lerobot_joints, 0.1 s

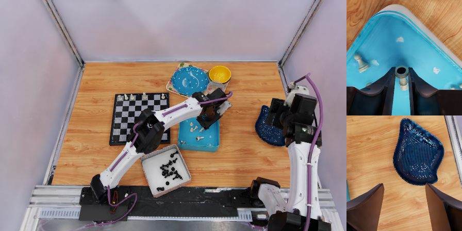R joints -15 52 56 -44 0 0, 254 -369 221, 73 -18 -65, -24 -97 0, 60. L joints -53 143 126 -53 0 1, 324 -120 25, 21 -28 -94, -80 -60 0, 17. Camera -169 11 958, 51 2 -86, 2 -100 -2
{"right_j1.pos": -14.6, "right_j2.pos": 52.3, "right_j3.pos": 55.6, "right_j4.pos": -44.1, "right_j5.pos": -0.5, "right_j6.pos": 0.0, "right_grip.pos": 70, "left_j1.pos": -53.0, "left_j2.pos": 143.0, "left_j3.pos": 126.1, "left_j4.pos": -52.5, "left_j5.pos": -0.5, "left_j6.pos": 0.6, "left_grip.pos": 20}

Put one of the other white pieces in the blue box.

{"right_j1.pos": -14.6, "right_j2.pos": 52.3, "right_j3.pos": 55.6, "right_j4.pos": -44.1, "right_j5.pos": -0.5, "right_j6.pos": 0.0, "right_grip.pos": 69, "left_j1.pos": -53.0, "left_j2.pos": 142.5, "left_j3.pos": 125.9, "left_j4.pos": -52.4, "left_j5.pos": -0.2, "left_j6.pos": 0.7, "left_grip.pos": 0}
